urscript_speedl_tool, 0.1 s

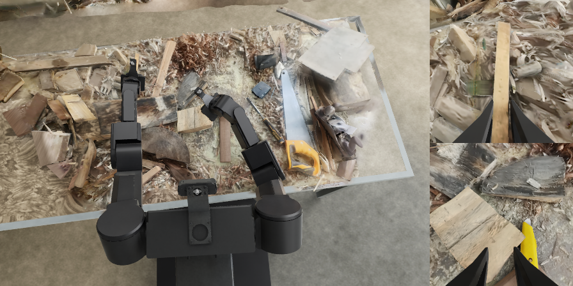R -53 1194 519, -43 85 30, 57 0 82, 30. L -385 1247 701, -14 69 71, 98 21 -1, 19. Camera 1292, -1 96 29, 100 1 0

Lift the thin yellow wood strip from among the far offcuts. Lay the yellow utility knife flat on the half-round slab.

speedl(in_tool([-0.078, 0.073, -0.023, -0.13, -0.25, -0.03]), a=5) # right
rq_move(117) # right
speedl(in_tool([0.000, 0.000, 0.000, 0.00, 0.00, 0.00]), a=5) # left
rq_move(255) # left
